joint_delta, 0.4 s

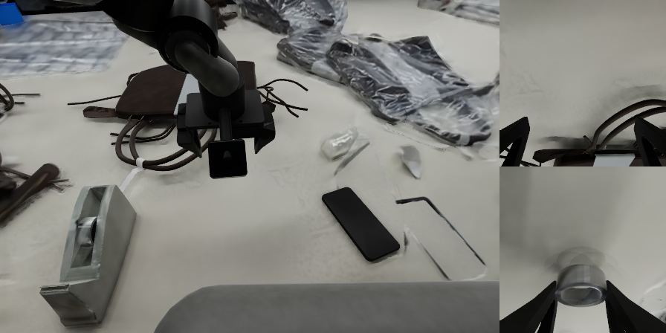R joints -59 63 -59 -39 -57 -51 -26, 434 -617 30, 18 -23 -96, 81 58 1, 39. L joints -115 55 -97 -116 -9 -32 -59, 368 87 183, 18 0 -98, -9 100 -1, 89. Torso joints 480. Base. Camera 62 59 452, 70 -2 -71, -2 -100 1

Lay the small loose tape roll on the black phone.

R344615284245706613369494 L500500500500500500500501 B500500500
